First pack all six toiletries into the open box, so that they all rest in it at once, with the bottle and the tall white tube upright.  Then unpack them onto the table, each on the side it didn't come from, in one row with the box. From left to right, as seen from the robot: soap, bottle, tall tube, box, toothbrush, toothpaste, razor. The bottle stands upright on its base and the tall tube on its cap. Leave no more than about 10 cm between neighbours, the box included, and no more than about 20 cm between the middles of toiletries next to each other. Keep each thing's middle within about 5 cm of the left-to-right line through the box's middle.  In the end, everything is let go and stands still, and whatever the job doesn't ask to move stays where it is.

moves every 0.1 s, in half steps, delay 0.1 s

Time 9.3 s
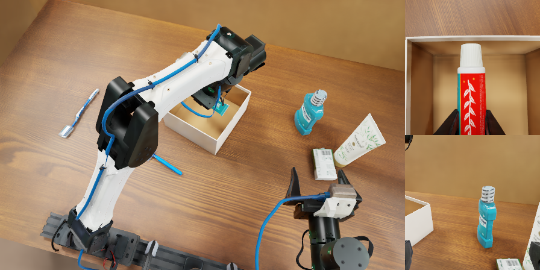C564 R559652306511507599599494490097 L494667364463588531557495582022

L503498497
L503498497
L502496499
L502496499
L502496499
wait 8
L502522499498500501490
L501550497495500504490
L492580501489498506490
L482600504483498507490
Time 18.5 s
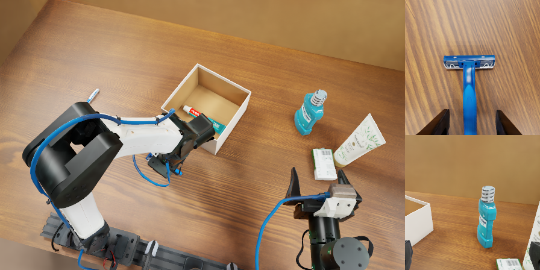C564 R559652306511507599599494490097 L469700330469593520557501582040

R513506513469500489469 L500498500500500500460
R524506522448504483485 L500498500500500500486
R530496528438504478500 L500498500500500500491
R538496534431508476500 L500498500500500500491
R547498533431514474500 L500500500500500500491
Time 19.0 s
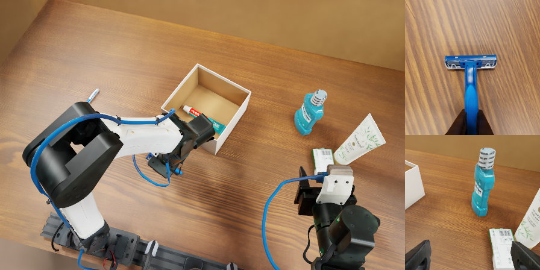C564 R563660310514548587599486492066 L469700330469593520557501582010

R549500535433518475500 L513464515506500494491
R549502535434522477500 L526430529513500489491
R548506537434524477500 L536398539518498486491
R546510538434526477500 L540378546524494484491
R545512542438530476500 L538368551522490491491
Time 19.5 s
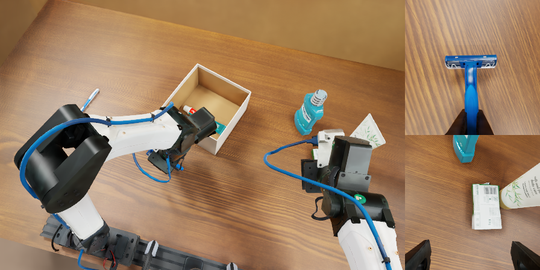C564 R570669314527587542596472497066 L471689332471593523557498582010

R543518541439532475500 L540364559520488498491
R538534534442530477500 L561364577522492497491
R536544528447528479500 L571376588520498496491
R523540518470516486500 L588414604513502494491
R510530511494506494500 L598440615505506490491
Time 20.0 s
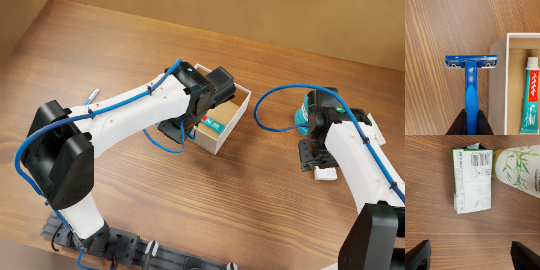C564 R576680317538592494592461499066 L483664345471591529555491583010

R504506505505502496500 L601468625503508489491
L596484629502508487491
L579496609503506489491
L563506591503504491491
L532522553501500496491
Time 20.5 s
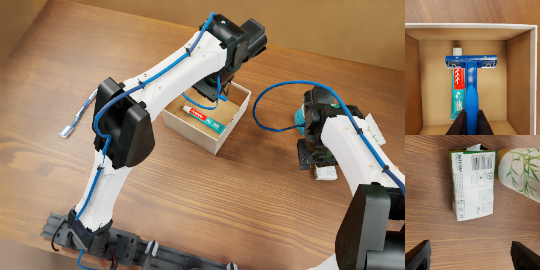C564 R576681317539592494592461498066 L502663369477592531557487581010

L512536525499498498491
R502496499 L501526508
R501496502 L497514505
R501494502 L497506505
R499494503 L497504505
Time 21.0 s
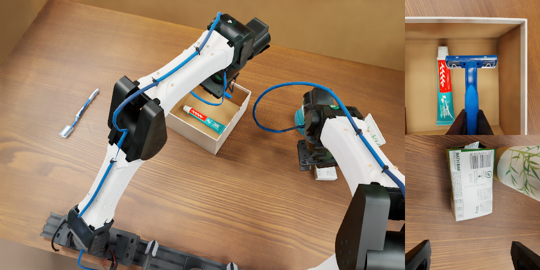C564 R576681317540592494592460497066 L503667371477592530557488581010

R499496503 L497504505
L497504505
L497502505
L497502503
L499500503
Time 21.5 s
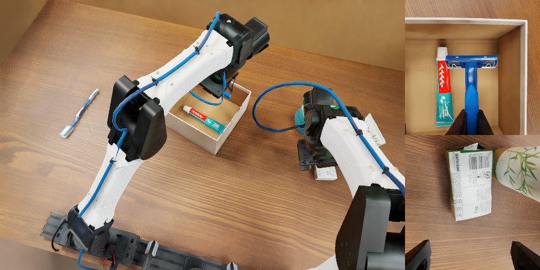C564 R576681317540592495592460497066 L503667372477593530557487581010

hold
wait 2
R505522496501498508500 L495520504501498504491
R512542492501496516500 L491542505502494508491
R520566489504496520500 L489578504500494513491
R526580489506496519500 L489602506499494515491
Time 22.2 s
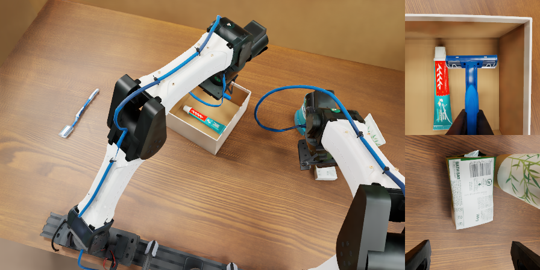C564 R579687319537593501593463494066 L503675373476592530556488582010

R521574493502496514500 L489608506499496515491
R514566491497496511500 L490602503499496515491
R508560491492496509500 L492574502501498510491
R506558487490496509500 L495554504504498505491
R501548489492496507500 L495538504504498505491
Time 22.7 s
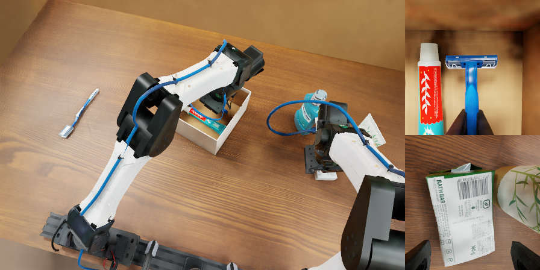C564 R583694320536593505593464493066 L503692373472592528556492583010

R496540493493498504500 L494532502504498505491
R493534492493498504500 L498528501501500504491
R494532487491500505500 L501524497499502503491
R494530487491498505500 L501516497
R494528487491498505500 L501510496
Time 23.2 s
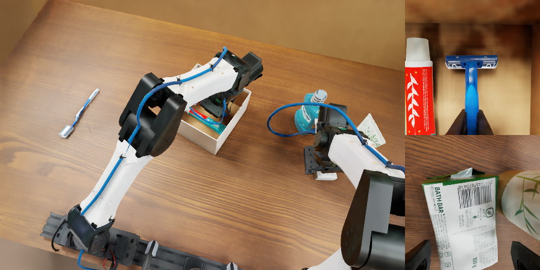C564 R584696321536593507593464493066 L503697374471592528555492583010

R494528487491498505500 L501508496
R494528487491498505500 L501508496
R494522489493498504500 L501506496
R496512495 L501508496
R497504499 L501506496
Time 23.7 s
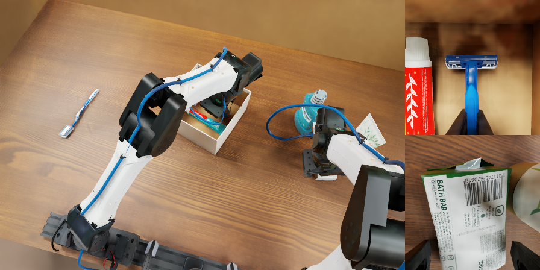C564 R583699319535593503593465494066 L503697373471592528555492583010

L501504497
hold
hold
hold
hold
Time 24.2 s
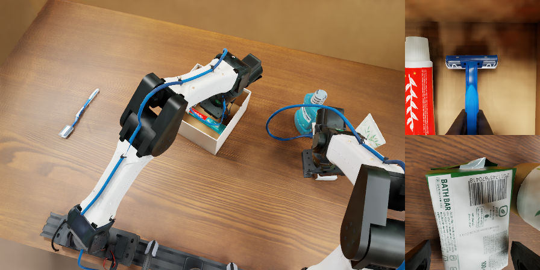C564 R583699319534594503594466495066 L503698373471592527555493583010

R502500499498502501473 L498498501502502499515
R500500500500502500473 L498498501502502499515
R500500500500500500487 L498496501500500500512
R500500500500500500487 L501488504
R500500500500500500487 L511452515508500493500
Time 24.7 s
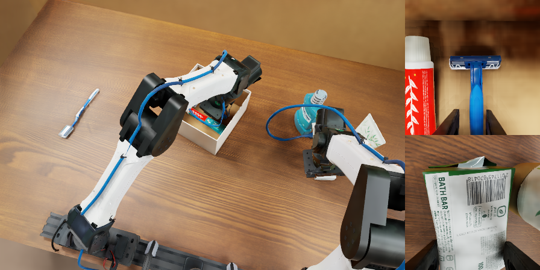C564 R583699319535594503594466495053 L503699373471592527556494583024

L521416527515498489500
R504464520508500499490 L519410525515498489500
R508428537516500497490 L515414520515498489500
R499418542518496496490 L508424512512498492500
R494410546522492495490 L506426511510498492500
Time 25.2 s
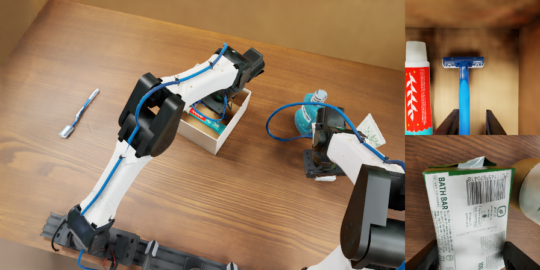C564 R582696319533594503594467495053 L504691375472591529556491582024

R483408539520484496490 L508424512508500493500
R471410533516476497490 L508422512508504491500
R442402534516456497490 L497418503506512494500
R414392534518438498490 L482418491500518500500
R387384547521418500490 L455394472496540501500
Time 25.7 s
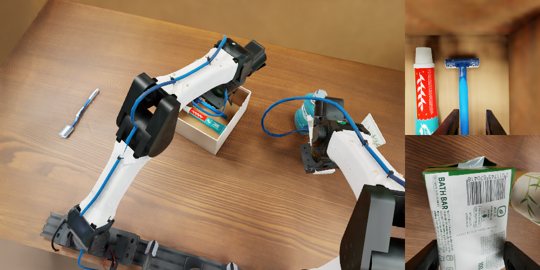C564 R574686321532594511594467513053 L503684374473591531559491580024

R371384555521406500490 L433380461492558501500
R367400570516400499490 L398378459492576501513
R369414582513398500490 L380382467493588498513
R373414594515400501490 L361418474492594501506
R370420597513400502490 L359450481492600501500
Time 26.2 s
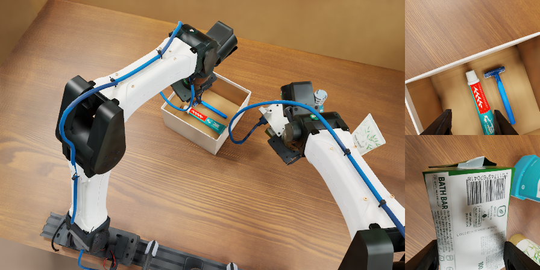C564 R548671335516593533570466563053 L482663367485592536586494550036

R366428598513400502490 L358480489490600501500
R361432602513400502490 L360492495492600501500
R359440604511402501490 L364498508492600502500
R357446605511404501490 L366498520494600502500
R361452602513408500490 L364500523495598504500
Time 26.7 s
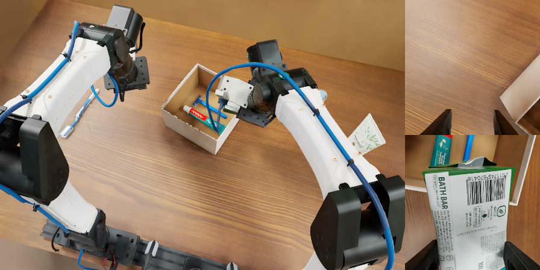C564 R521663356493593536522466591053 L447661370500594533600499504036

R365452594515412499490 L359502520496596506500
R398462579512430498490 L356508524496590508500
R427470568511446496490 L352510525497584509500
R466502538506470498490 L373518522498568507500
R487530517502488499490 L394526522498552507500
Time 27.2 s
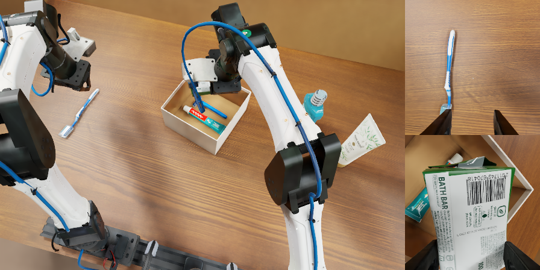C564 R504663372483594531484467593053 L412666371505598521592503461036

R492520502 L448540508498530501500
R494508496 L487550498496512495500
R493490498 L506534498500502494500
R493490498 L508524493498500492500
R494488500 L508510498499500492500
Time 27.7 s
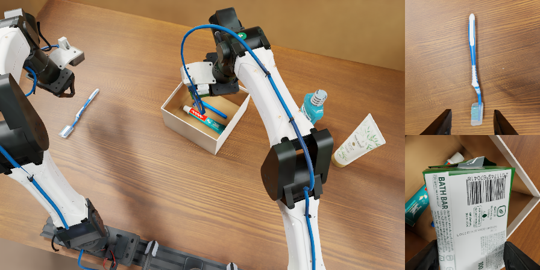C564 R504668372483594529482468593053 L406673371506598518587504451036

R492484501 L506508500500500494500
R492484501 L506508500500498494500
R494484500 L506506500502498493500
R494484500 L506506500500498494500
R496484499 L504504501500498494500
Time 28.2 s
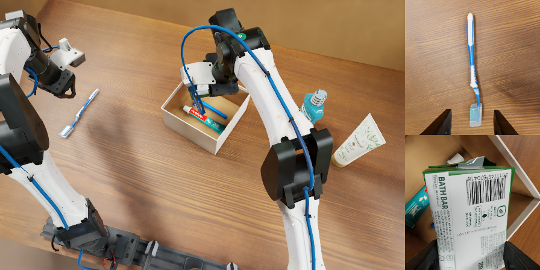C564 R503668372482594529482468593053 L406674371507598518587503451036

R496486499
R497486499
R497486499
R500486500
R500486500
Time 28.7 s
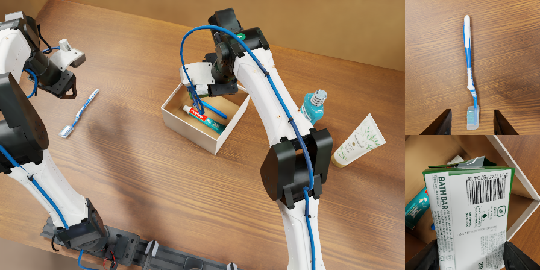C564 R503668372482594529482468593053 L406674371509598518587501451036

R500486500
R500488500
R500490500
R500496500
hold
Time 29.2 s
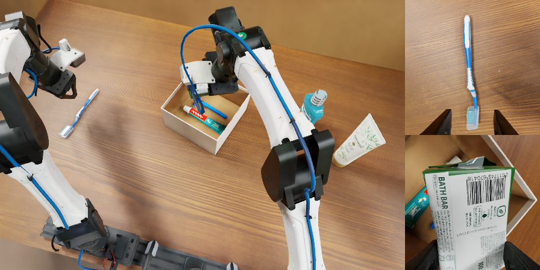C564 R503666372481593531482466592053 L406674371509598518587501452036

hold
hold
R501528504494504496490 L498526494498500501500
R501552508491506492490 L496554487496500499500
R499602503481506487490 L494594481493500498500
R501658497470508485490 L493620477493500498500
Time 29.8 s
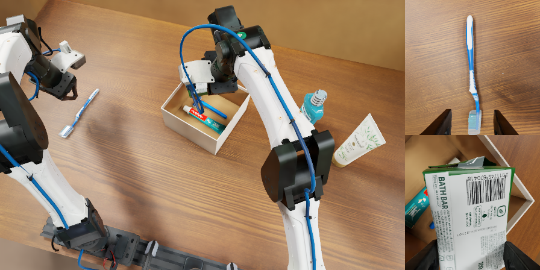C564 R501666372481593531482466592053 L405680372508598519588502453036

R506674492467508483490 L496610482495500497500
R510656492475506487490 L502590487
R511614496486506490490 L513560500
R513592494489506491490 L525546507
R511576494492504494490 L516532503500504500500
